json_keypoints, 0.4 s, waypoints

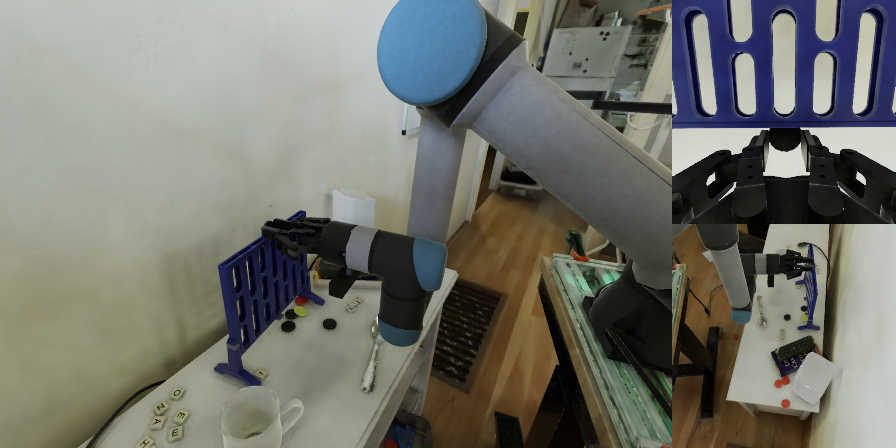R 619 74 260, 100 -7 0, 7 100 0, 29. Camera 323 548 525, 32 -85 -42, -93 -36 1
{"arm": {"points": [499.6, 82.4, 260.0, 617.5, 49.2, 259.7, 621.0, 98.5, 259.8]}}

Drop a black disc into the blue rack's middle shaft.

{"arm": {"points": [499.7, 84.1, 258.2, 616.6, 42.5, 257.7, 621.9, 105.2, 257.8]}}
